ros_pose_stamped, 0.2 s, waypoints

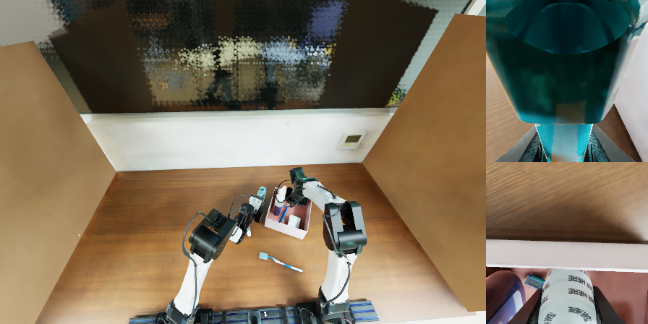R 451 -241 71, 31 -9 -95, -37 -93 -3, 31. L 456 -61 48, 79 -51 -34, -54 -84 0, 29. Camera -64 55 897, 70 -4 -71, -5 -100 1
right_pose: {position: {x: 0.4508, y: -0.2407, z: 0.0708}, orientation: {x: 0.968, y: -0.188, z: 0.163, w: 0.016}}
right_gripper: {position: 0.0306}
left_pose: {position: {x: 0.4564, y: -0.0611, z: 0.0479}, orientation: {x: 0.785, y: -0.232, z: 0.552, w: 0.163}}
left_gripper: {position: 0.0288}

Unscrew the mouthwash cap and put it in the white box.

right_pose: {position: {x: 0.4421, y: -0.2522, z: 0.0328}, orientation: {x: 0.971, y: -0.196, z: 0.133, w: 0.032}}
right_gripper: {position: 0.0152}
left_pose: {position: {x: 0.4572, y: -0.0602, z: 0.0471}, orientation: {x: 0.786, y: -0.235, z: 0.549, w: 0.162}}
left_gripper: {position: 0.0184}
